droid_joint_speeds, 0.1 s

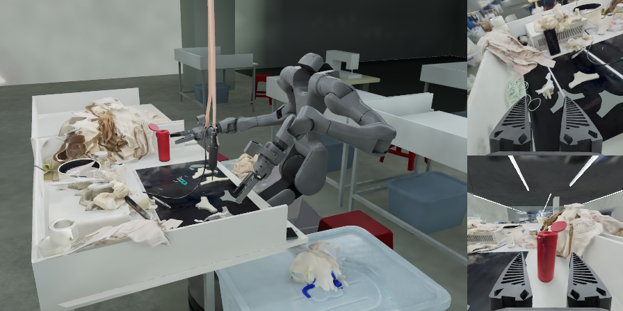R joints -118 -29 30 -101 37 0 20, 526 -525 110, 99 0 -14, 0 -100 0, 119. L joints 111 68 -29 -141 -105 63 45, 455 295 120, 64 -7 -77, -28 -95 -15, 94. Camera 958 1626 803, -32 -88 -34, -94 34 0

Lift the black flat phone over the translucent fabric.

[0.00, 0.00, 0.00, 0.00, 0.00, 0.00, 0.00, 0.00, 0.54, -0.81, -0.70, -0.38, 0.49, 0.46, -0.45, 0.18]
